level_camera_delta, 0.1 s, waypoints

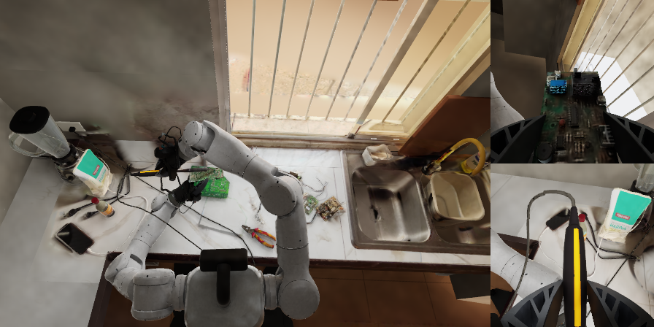R -298 916 483, -72 68 -14, -20 0 98, 21. L -145 1046 537, 75 -57 32, -13 35 93, 65. Camera 1280, 2 87 50, 100 -2 0

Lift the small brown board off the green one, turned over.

R500500502500500499479 L502489499507500501460
